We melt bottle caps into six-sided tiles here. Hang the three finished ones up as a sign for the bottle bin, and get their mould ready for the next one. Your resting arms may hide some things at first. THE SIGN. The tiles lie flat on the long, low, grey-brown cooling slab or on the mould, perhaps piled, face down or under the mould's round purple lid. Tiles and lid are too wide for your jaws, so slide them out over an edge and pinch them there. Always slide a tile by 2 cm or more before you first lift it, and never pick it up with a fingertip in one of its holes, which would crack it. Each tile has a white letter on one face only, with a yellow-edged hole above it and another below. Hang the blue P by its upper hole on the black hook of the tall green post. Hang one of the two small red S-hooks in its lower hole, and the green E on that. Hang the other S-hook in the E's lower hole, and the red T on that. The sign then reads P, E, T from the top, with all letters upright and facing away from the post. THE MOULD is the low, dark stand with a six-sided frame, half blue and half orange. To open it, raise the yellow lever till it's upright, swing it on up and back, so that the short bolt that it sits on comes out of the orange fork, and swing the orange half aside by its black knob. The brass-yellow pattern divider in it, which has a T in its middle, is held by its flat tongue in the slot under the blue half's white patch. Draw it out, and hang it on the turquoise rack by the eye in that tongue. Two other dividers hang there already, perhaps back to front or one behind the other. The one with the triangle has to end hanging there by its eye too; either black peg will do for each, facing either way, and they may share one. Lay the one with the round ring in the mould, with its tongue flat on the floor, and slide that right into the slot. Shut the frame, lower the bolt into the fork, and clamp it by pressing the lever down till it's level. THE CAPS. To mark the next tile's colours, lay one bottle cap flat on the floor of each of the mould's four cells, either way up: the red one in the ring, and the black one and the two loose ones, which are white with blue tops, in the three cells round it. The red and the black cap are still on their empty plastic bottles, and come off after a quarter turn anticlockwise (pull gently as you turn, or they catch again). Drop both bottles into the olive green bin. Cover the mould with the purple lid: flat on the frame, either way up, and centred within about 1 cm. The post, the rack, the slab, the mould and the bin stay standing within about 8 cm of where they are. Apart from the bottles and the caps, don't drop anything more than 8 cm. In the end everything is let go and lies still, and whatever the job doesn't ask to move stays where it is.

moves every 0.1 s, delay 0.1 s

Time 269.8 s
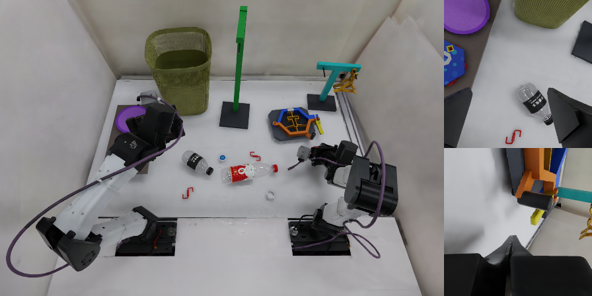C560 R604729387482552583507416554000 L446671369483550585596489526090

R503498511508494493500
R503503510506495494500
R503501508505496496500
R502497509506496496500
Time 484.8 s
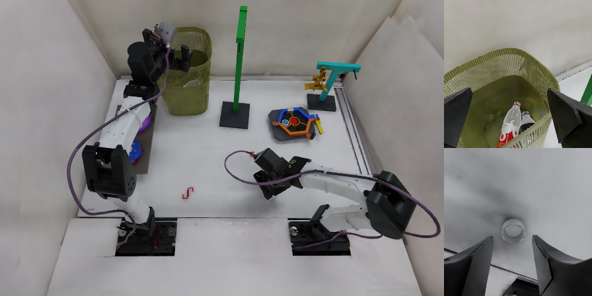C560 R544731334482595526589504546048 L461637433544489589589515458089

R501512500
R501509500
R501506500
R500504500
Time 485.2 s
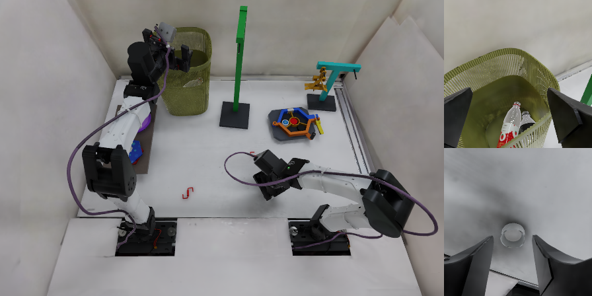C560 R544733334482595526589504546048 L461637433544489589589515458089

R501504500
R502504499
R502504499
R503503499
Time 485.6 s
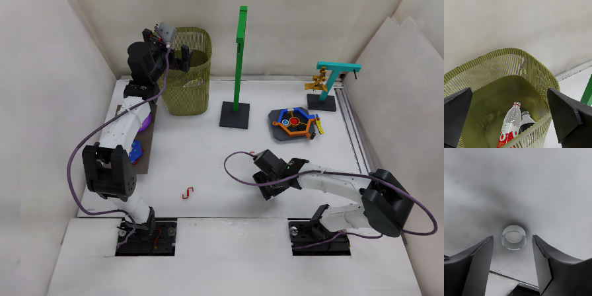C560 R544734334482595526589504546048 L461637433544489589589515458089

R502502499
hold
hold
hold
R500500499499500500487
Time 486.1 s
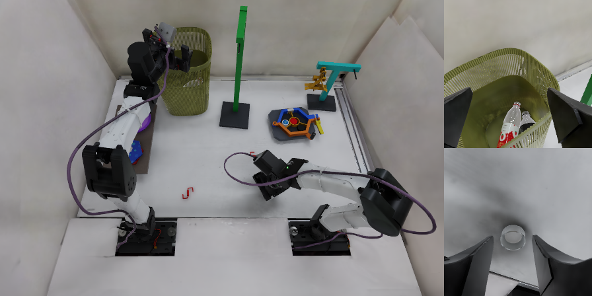C560 R544734334483595525589504546048 L461637433544489589589515458089

R500500499499500500487
R500500499499500500490
hold
hold
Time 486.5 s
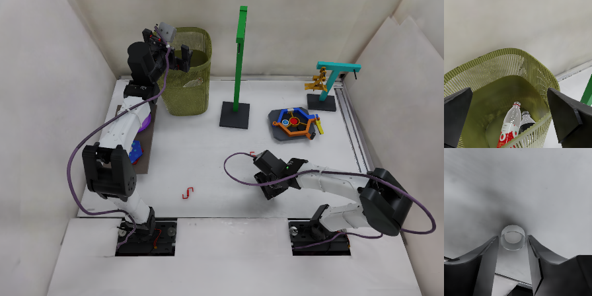C560 R544734334483595525588504547036 L461637433544489589589515458089

hold
R500500500500500500492
R500500500500500500492
R500500500500500500494
hold
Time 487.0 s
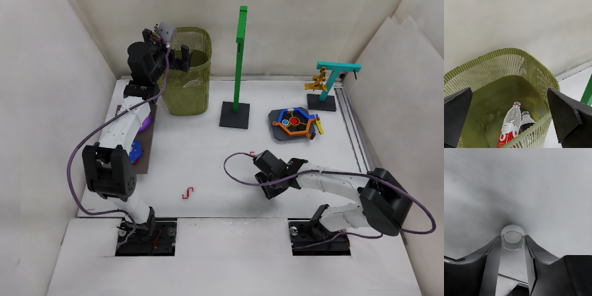C560 R544734333483595525588504547029 L461637433544489589589515458089

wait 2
R500500500500500500489
R500500500500500500489
R500500500500500500490
R500500500500500500491
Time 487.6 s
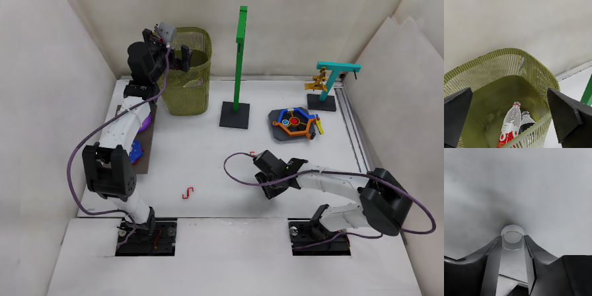C560 R544734333483595525588504547028 L461637433544489589589515458089

R500500500500500500491
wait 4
R500494500
R500488500
R500482500
R499476501
R497472502
R498473502
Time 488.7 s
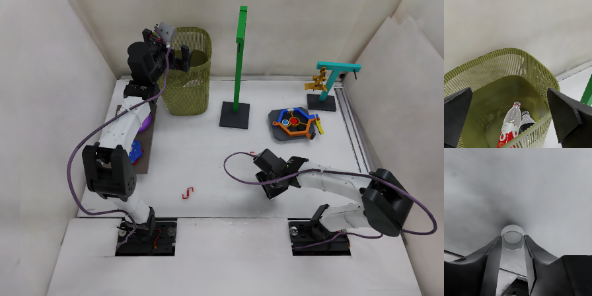C560 R544731333484596523588503547028 L461637433544489589589515458089

R499475512500498500490
R500477522500495499490
R500477532499493499490
R500480535499491498490
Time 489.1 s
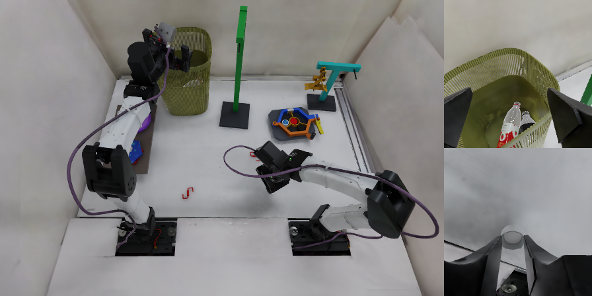C560 R544725337483596524588504547028 L461637433544489589589515458089

R500482532498490498490
R499482530498490498490
R499482529498490499490
R499482529499490499490
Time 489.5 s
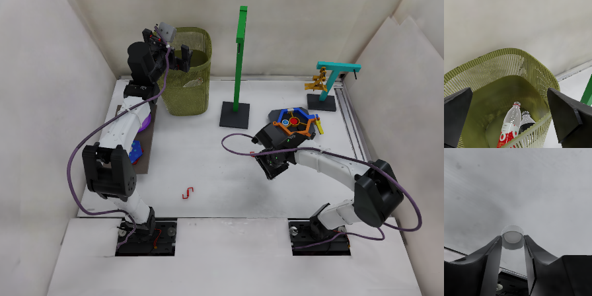C560 R544720349484597520585503553028 L461637433544489589589515458089

R502483530499490499490
R504484530499490499490
R505485531498490499490
R506486531498490499490
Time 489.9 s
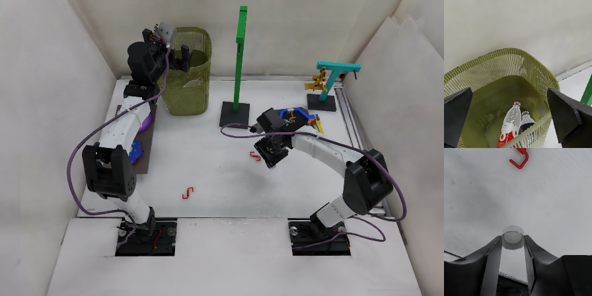C560 R546716359484597518581502559028 L461637433544489589589515458089

R508487531499490500490
R510488532499490500490
R513488532499490500490
R513488534499490501490
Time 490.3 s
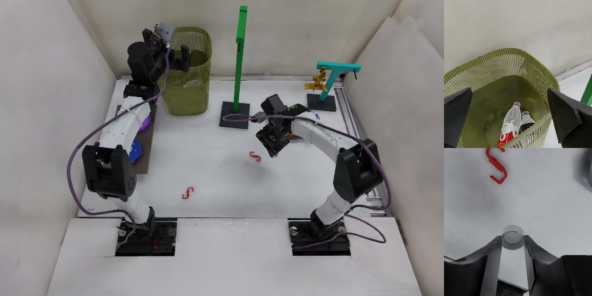C560 R549714370484597516577502564028 L461637433544489589589515458089

R513490532499489501490
R513491530499490501490
R514492529499490501490
R514492529499490502490
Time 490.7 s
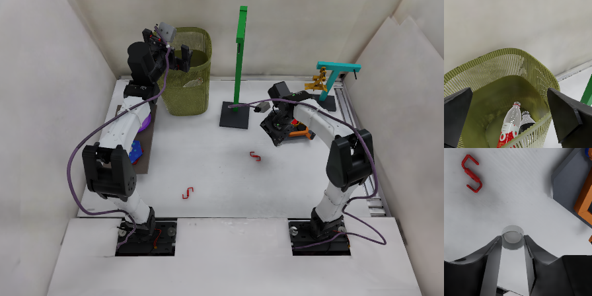C560 R554712381483597514572503570028 L461637433544489589589515458089

R516492529499490502490
R518493529500490502490
R521494528500490502490
R523496527500490502490
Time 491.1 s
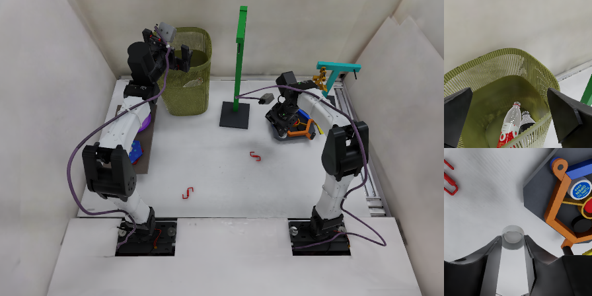C560 R560712390481597513567503574028 L461637433544489589589515458089

R526497528500489503490
R528498529500489503490
R519497519500491503490
R518498517501491503490
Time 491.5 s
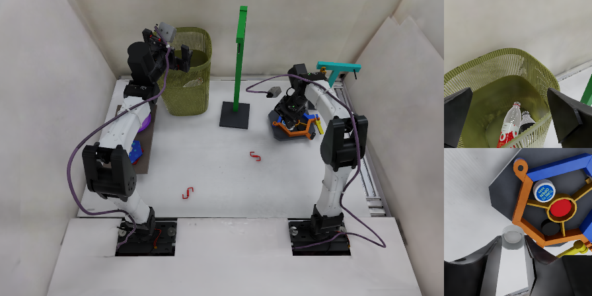C560 R571713401479597512562503579028 L461637433544489589589515458089

R518498515501491503490
R522498521501491504490
R526499524501491504490
R527501521501492504490
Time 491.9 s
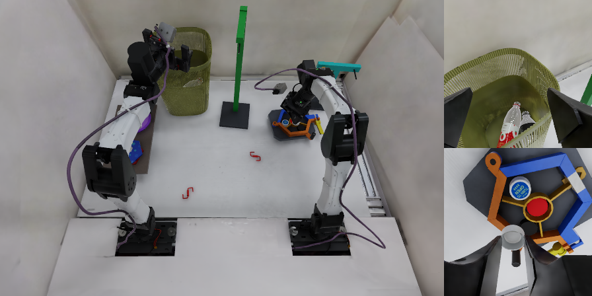C560 R578713408477597512556503583028 L461637433544489589589515458089

R522501516500492504490
R516500513500492504490
R512499512500493504490
R509499509500494503490
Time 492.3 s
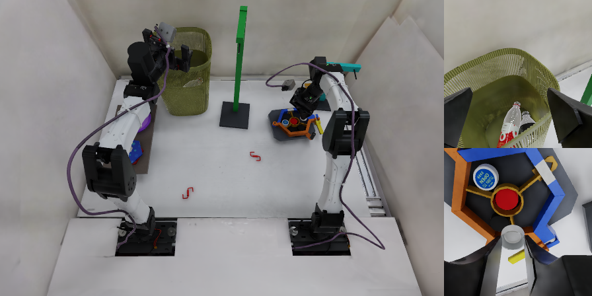C560 R586715414475596512552503586028 L461637433544489589589515458089

R505502504500496503490
R501504501500497503490
R498505500500497503490
R497508500500498503490
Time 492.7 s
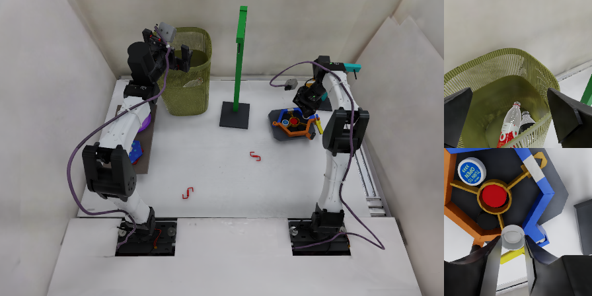C560 R588716415474596511549503587028 L461637433544489589589515458089

R498510500500499503490
R498511501500499503490
R499508502
R498505503
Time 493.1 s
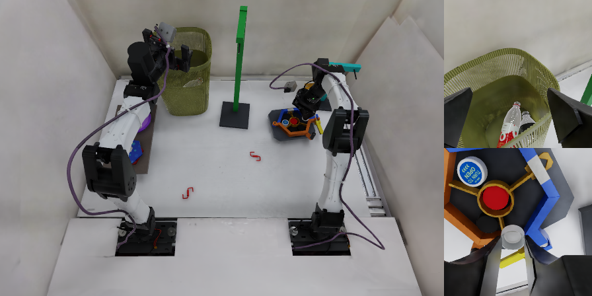C560 R588719415474596510548503588028 L461637433544489589589515458089

R498504502
R497503501
R497502500
R497503500
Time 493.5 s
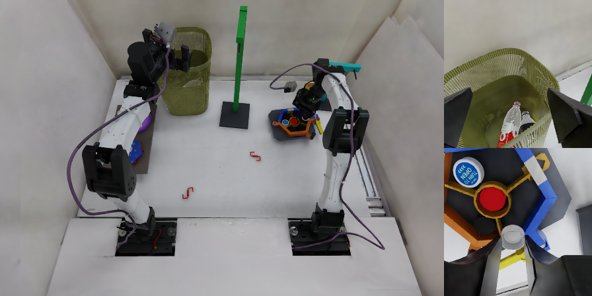C560 R588719416474596511548503588028 L461637433544489589589515458089

R498502500
R499502500
hold
hold
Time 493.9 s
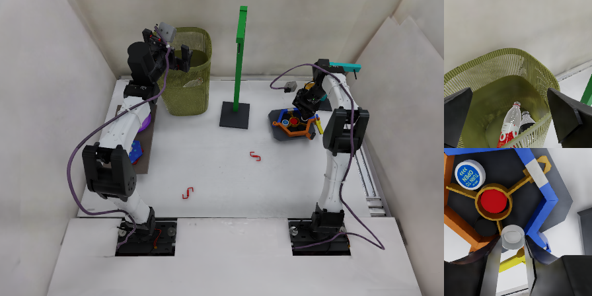C560 R588720415472595511548504588028 L461637433544489589589515458089

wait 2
R500503500
R500506501
R500507501
R500506502
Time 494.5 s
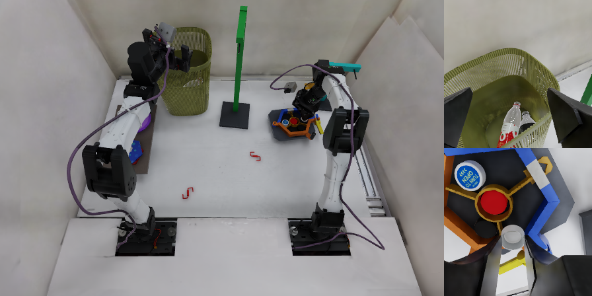C560 R588721415471595511548505588028 L461637433544489589589515458089

R500506501
R500506501
R500507501
R500503502
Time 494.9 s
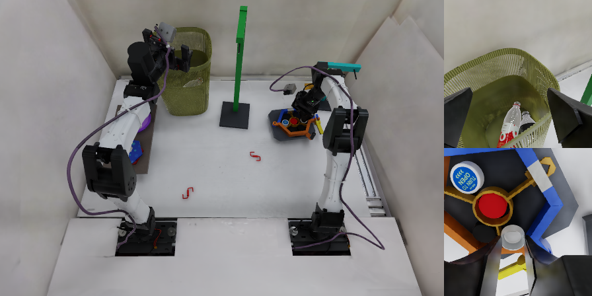C560 R588724415471595510548505588028 L461637433544489589589515458089

R500500503
hold
hold
hold
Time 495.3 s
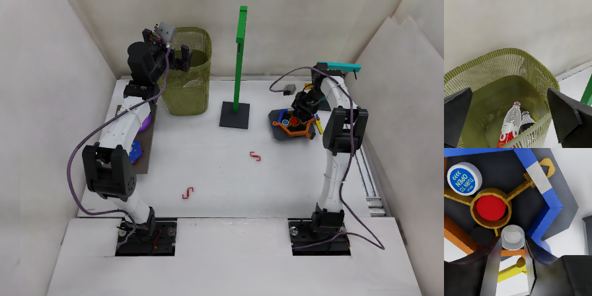C560 R588724416471595511548505588028 L461637433544489589589515458089

hold
R500499500500500500514
R500499500500500500512
R500499500500500500510
R502499503
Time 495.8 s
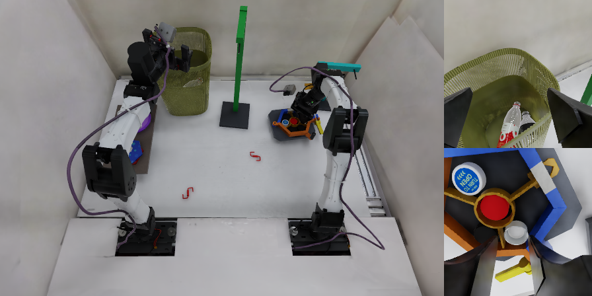C560 R587724415470595509548506588039 L461637433544489589589515458089

R502499504
R502500504
R502493503
R502486503
R502479503
R502474500
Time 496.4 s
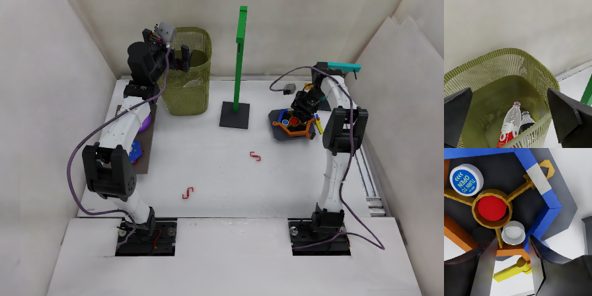C560 R588722417471595513548503588039 L461637433544489589589515458089

R501474493
R501477489496501499500
R501486486495501499500
R501493486494500499500
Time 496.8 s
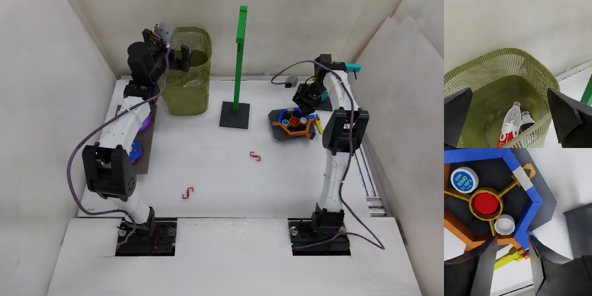C560 R588715419471594516548500588039 L461637433544489589589515458089

R501498487494500499500
R501498489495501499500
R501497491496501499500
R501496491497501499500
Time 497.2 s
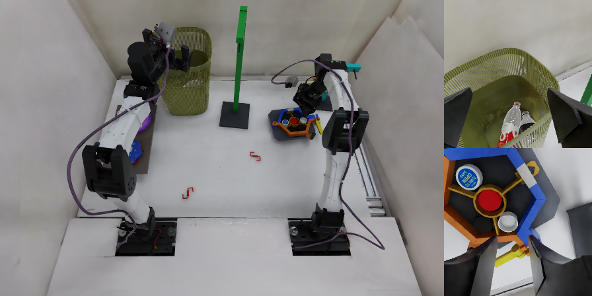C560 R588715418471595513548502588039 L461637433544489589589515458089

R500496493
R500497495
R500497497
R499497499
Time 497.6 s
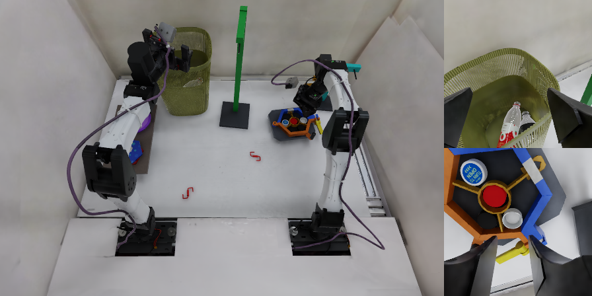C560 R588715416472595510548504588039 L461637433544489589589515458089

R499497500
R499497500
R500497500
R500497500
R500497501
R499497501
R500497500
R500497501
R500497501
R499497501
R500497501 L488508494495499502491
R500498500 L477516488491498503491
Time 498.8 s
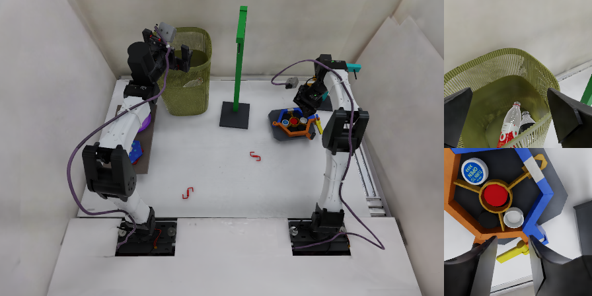C560 R588715416472595511548505587039 L461637433544489589589515458088

L466523481487497504493
L473518480489498504500
L475518477488499505490
R500503500 L477521476487500505490
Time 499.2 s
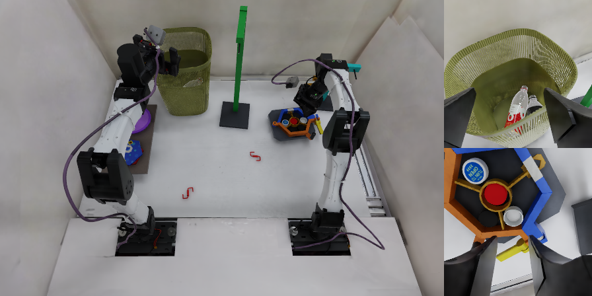C560 R588714416472595512548503587039 L450642430538499593592513463079

R500503500 L472529474484500506492
R500502500 L477526478487500505500
L476527478486500505490
L477528476486501505490
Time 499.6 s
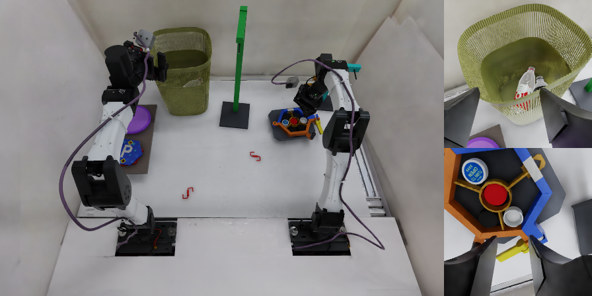C560 R588714416472595512548504587039 L440648425534511593593512465069

L473530474484501505493
L478524477487501504500
L478524476487501504490
L479524475486502504490
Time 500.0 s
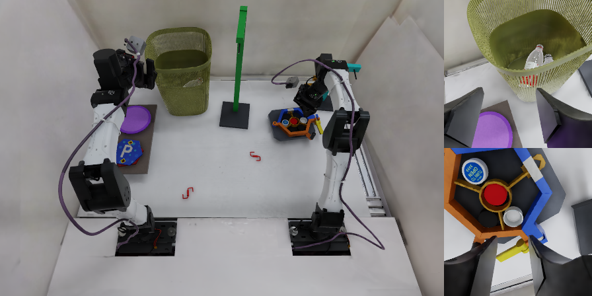C560 R588714416472595512548504587039 L430655421530524592594511467060

L474526472485502505493
L479519476488502504500
L479518479488501504489
L480518482488502504489
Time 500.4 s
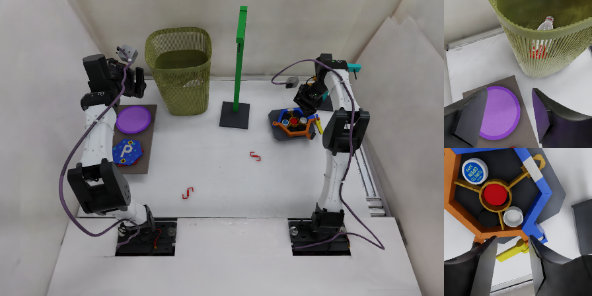C560 R588714416472595512548504587039 L421663415526538589594510468050

L476520484486502505492
L471526490484501505485
L470535495482500505485
L473541497481500505489
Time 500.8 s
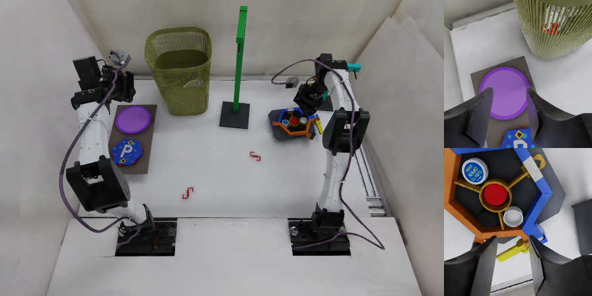C560 R588714416472595512548504587039 L412669413522550584594511469028

L473542499481499505486
L471538501482498506487
L472532502484498506490
R500502499 L471533502483498506491
